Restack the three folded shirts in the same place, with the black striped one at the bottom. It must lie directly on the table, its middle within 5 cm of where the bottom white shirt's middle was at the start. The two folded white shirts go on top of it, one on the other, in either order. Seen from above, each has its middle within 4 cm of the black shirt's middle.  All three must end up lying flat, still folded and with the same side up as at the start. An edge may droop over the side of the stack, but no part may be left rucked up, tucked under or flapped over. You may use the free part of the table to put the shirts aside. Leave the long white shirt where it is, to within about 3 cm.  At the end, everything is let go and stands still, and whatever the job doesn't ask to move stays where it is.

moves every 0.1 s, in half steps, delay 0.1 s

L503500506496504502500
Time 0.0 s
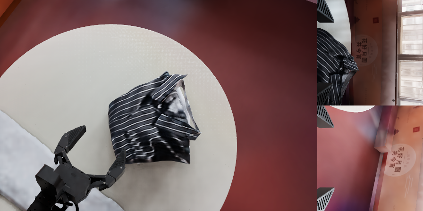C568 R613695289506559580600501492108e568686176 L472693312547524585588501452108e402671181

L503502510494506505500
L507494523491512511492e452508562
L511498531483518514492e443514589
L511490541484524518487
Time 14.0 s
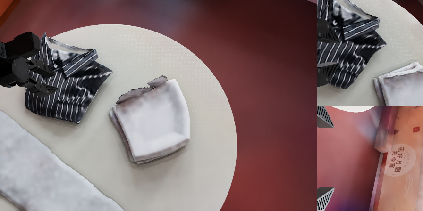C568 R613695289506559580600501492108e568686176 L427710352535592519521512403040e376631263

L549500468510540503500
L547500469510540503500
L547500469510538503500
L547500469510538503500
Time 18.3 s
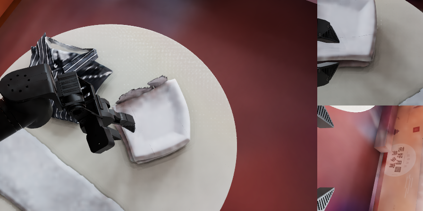C568 R613695289506559580600501492108e568686176 L478722320540592503415538463040e390648271

L500514500
L498514500
L498514500
L498514500
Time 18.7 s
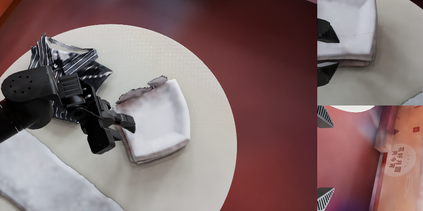C568 R613695289506559580600501492108e568686176 L478725320540592503415538463040e391649271

L500514500
L500514500
L500512500
L498514500
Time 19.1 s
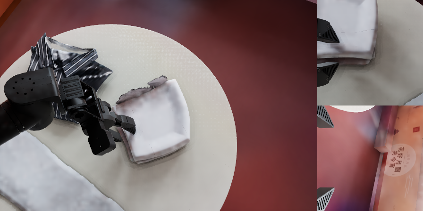C568 R613695289506559580600501492108e568686176 L478727320540592503415538463040e391650271

L500500500
L500500500
hold
hold
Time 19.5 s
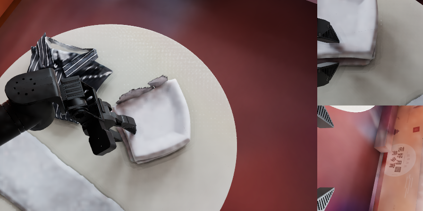C568 R613695289506559580600501492108e568686176 L478728320540592503415538463040e392650271

L498500500500500500460
L498500500500500500460
L496500498500500500469
L496504496500500502487
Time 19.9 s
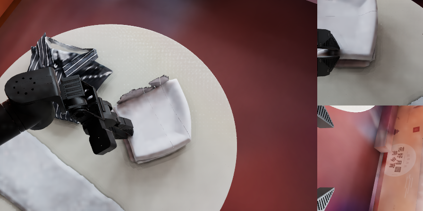C568 R613695289506559580600501492108e568686176 L479727321541591503416539463011e392650271

L496504496498500502492
L496502496498500502492
L496490498498500502492
L496478498
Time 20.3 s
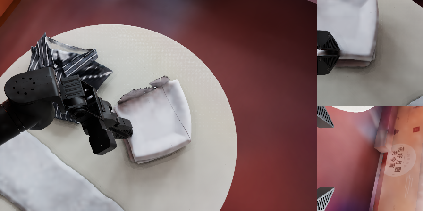C568 R613695289506559580600501492108e568686176 L478727320540592503415538463009e391650271

L504446504
L511420507
L524400515
L530394519
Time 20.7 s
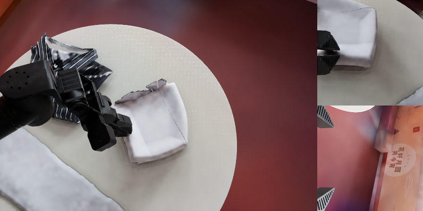C568 R613695289506559580600501492108e568686176 L479716320539592501415537462009e391647272

L524430515
L511470509
L500496502
hold
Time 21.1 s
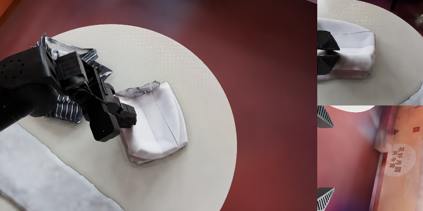C568 R613695289506559580600501492108e568686176 L483705322540592502415538463009e392645274

L509482505
L515468508
L534436516
L545412521
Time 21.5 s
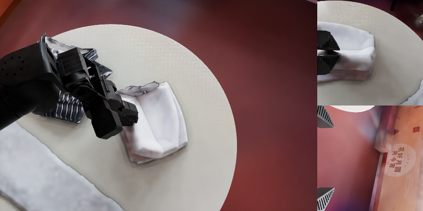C568 R613695289506559580600501492108e568686176 L485700323539592502415536462009e395645277

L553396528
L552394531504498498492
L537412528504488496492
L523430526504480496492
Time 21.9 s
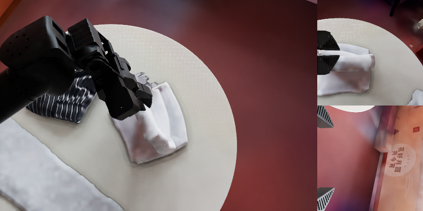C568 R613695289506559580600501492108e568686176 L494683327540592503416538461005e401643282

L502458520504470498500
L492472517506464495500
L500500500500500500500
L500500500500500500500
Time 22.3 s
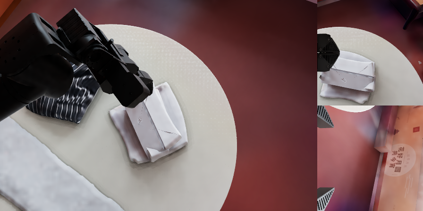C568 R613695289506559580600501492108e568686176 L495675331540591511424540449000e401641282

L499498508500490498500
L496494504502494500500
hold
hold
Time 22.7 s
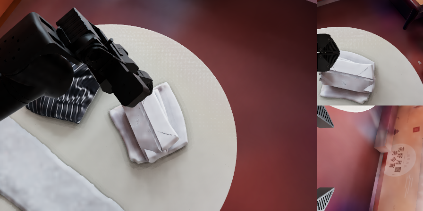C568 R613695289506559580600501492108e568686176 L494675331540591513426540446000e402641283

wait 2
L506510501500502504514
L513520505499504510506
L527540507496506521508
L538552512495508529500
L529536505496506519500e551482527
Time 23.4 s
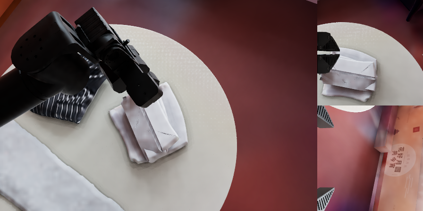C568 R613695289506559580600501492108e568686176 L498680333531595510420531448006e408642286

L527536507496506519509e551476525
L528546517497508528508
L531544509497508525506
L529544511497506525510
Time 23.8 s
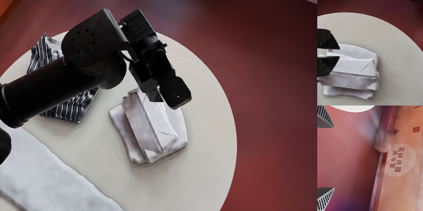C568 R613695289506559580600501492108e568686176 L506690334514599506413515453015e425638292

L532552515497508528509e593472518
L531544507496508523507e578468514
L520544514498504522509
L526554515497504525507
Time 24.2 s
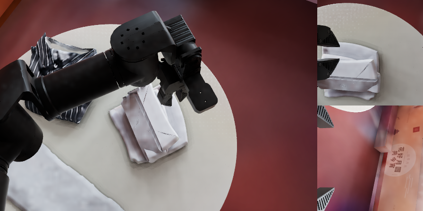C568 R613695289506559580600501492108e568686176 L511697336499600504410501457024e439635294

L523544506496506519505
L507548509497502512500
L501562512499500508500e547500489
L504550502e533498492
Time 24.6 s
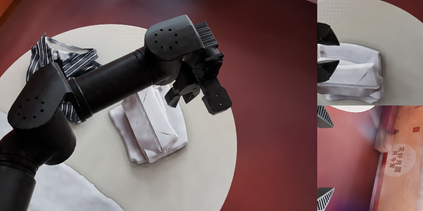C568 R613695289506559580600501492108e568686176 L515708337488599502409490460030e454635292

L490548503
L492552503
L494546497
L485534494
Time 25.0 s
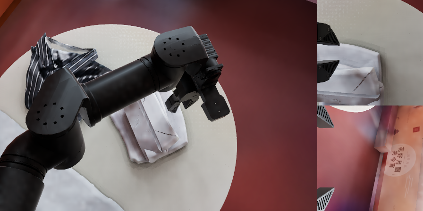C568 R613695289506559580600501492108e568686176 L515719337486599502409488460030e458637291

L481528492
L483522492
L485512490
L481506492
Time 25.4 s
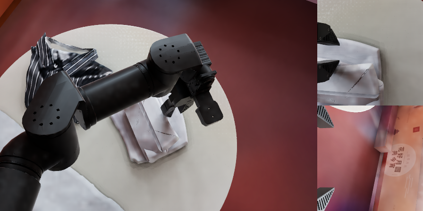C568 R613695289506559580600501492108e568686176 L512722336486599502409488460030e455639291

L479506492
L485504492e479492506
L487504491e481490506
L483500496
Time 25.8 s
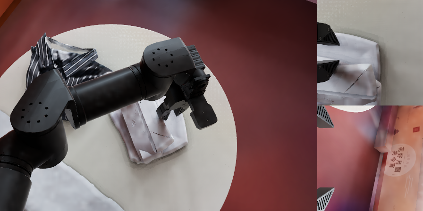C568 R613695289506559580600501492108e568686176 L509723334487599502409488460030e450639292

L487500495
L489502495
L489502495
L494502497
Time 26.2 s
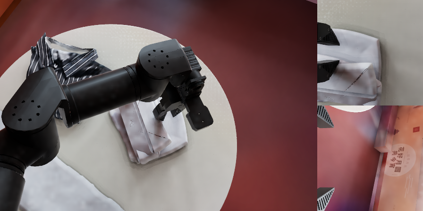C568 R613695289506559580600501492108e568686176 L506723333487599502409489460030e446638293

L498502498
hold
hold
hold
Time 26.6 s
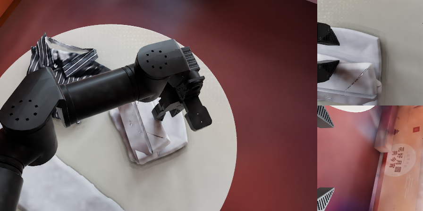C568 R613695289506559580600501492108e568686176 L506723333487599502409489460030e446638293

hold
L500494498
L500486500
L500470500500502504500
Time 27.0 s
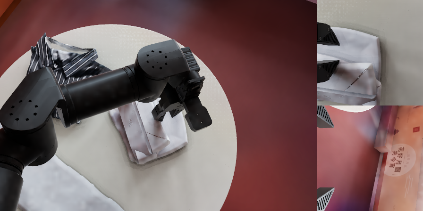C568 R613695289506559580600501492108e568686176 L506722333486599502409488460030e446638293

L500458502501502508500
L498456498500506514508
L491460495498508520508
L487474495500506516508e521468504
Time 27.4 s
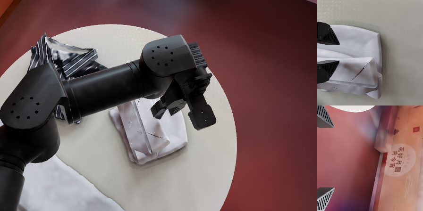C568 R613695289506559580600501492108e568686176 L504715332478597502409480463033e448635294

L488486497501502508500e505470506
L482490502503502508500
L486492498501502506500
L494494497
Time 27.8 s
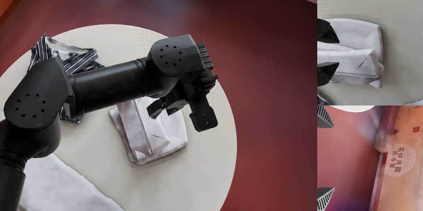C568 R613695289506559580600501492108e568686176 L502713331471596502410473465039e449631294

L492496499
L490498497e492478505
L492498497e496474504
L494496505
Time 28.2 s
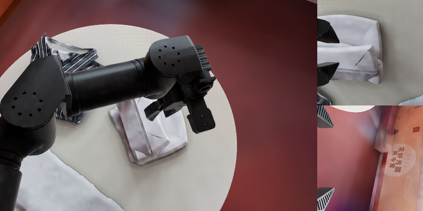C568 R613695289506559580600501492108e568686176 L500713330470595501410473465039e448629295

L500496504
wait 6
L500504500
L502508500
L502512500
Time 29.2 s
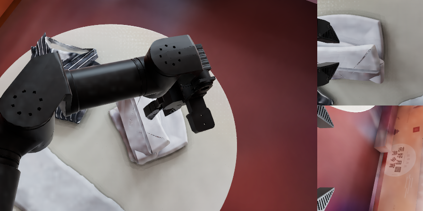C568 R613695289506559580600501492108e568686176 L500712331470595502410473465039e448627295

L500516500
L500516500498502502500
L500516500e512494499
L500516500e510492499
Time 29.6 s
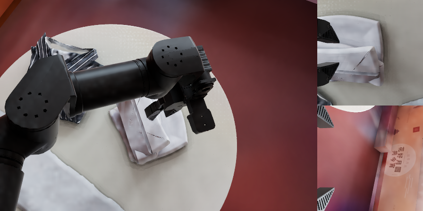C568 R613695289506559580600501492108e568686176 L501715330470596502410473466039e450628295

L494512505
L496512502
L498516500
L498516498
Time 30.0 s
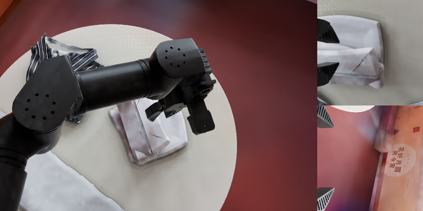C568 R613695289506559580600501492108e568686176 L501717331470595502410472466039e452628294

L498516498
L498516500
L498516500
L496516500
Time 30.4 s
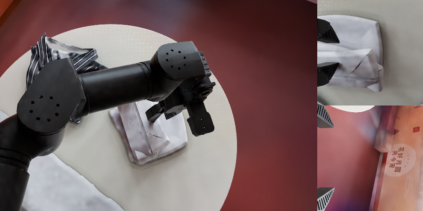C568 R613695289506559580600501492108e568686176 L501720331470595502410472466039e453629294

L498516500
L498516500
L500500500
L500500500
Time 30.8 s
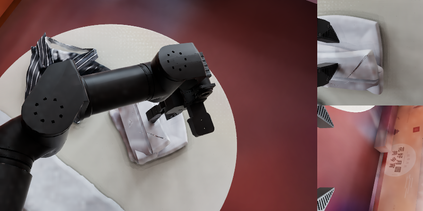C568 R613695289506559580600501492108e568686176 L501721331470595502410472466040e454630294

hold
hold
L498502500500500500460
L498502500500500500460
L500502500500500500469
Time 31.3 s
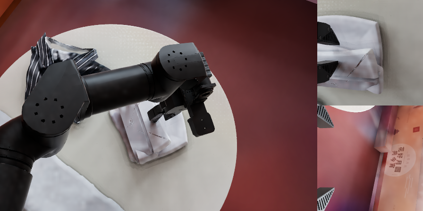C568 R613695289506559580600501492108e568686176 L501721331470595502410472466022e454630294

L498504498500500500488
L498504498500500500492
L498504498500500500492
L498504498500500500492
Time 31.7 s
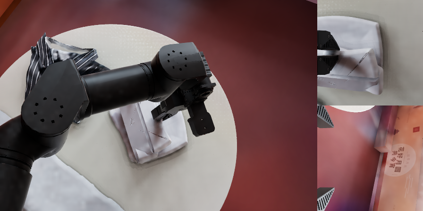C568 R613695289506559580600501492108e568686176 L501721331470595502410473466009e454630294

L498504498
hold
L498502498
hold
L498496498
L500492498
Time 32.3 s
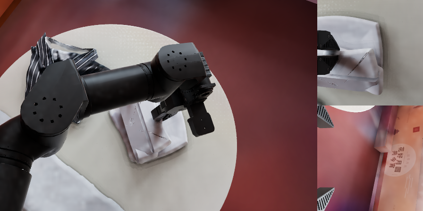C568 R613695289506559580600501492108e568686176 L501721331470595502410473466009e453630294

L500486498
L500478500
L500482500
L502490502
